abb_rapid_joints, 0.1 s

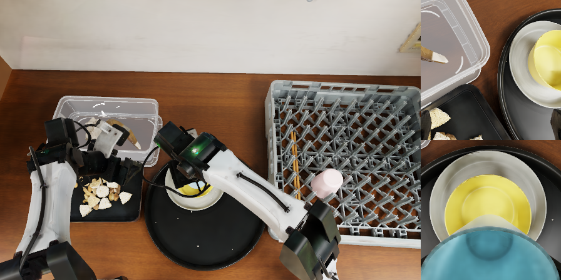R joints 49 121 111 -68 9 28, 321 85 151, 26 6 -96, 34 -94 3, 74. L joints 20 90 68 -51 34 42, 342 270 163, 41 -46 -79, -52 -83 22, 93. Camera 35 39 913, 44 1 -90, 2 -100 0
T_ROB_R: MoveAbsJ [49.3,121.1,111.5,-68.0,9.5,28.0], vmax, fine, tool0;
T_ROB_R: g_MoveTo 74.4;
T_ROB_L: MoveAbsJ [20.4,90.0,67.8,-51.2,34.4,41.5], vmax, fine, tool0;
T_ROB_L: g_MoveTo 93.1;

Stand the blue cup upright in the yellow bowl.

T_ROB_R: MoveAbsJ [48.7,122.5,114.8,-68.4,9.1,27.5], vmax, fine, tool0;
T_ROB_R: g_MoveTo 63.4;
T_ROB_L: MoveAbsJ [20.3,90.0,67.9,-51.2,34.4,41.5], vmax, fine, tool0;
T_ROB_L: g_MoveTo 94.2;
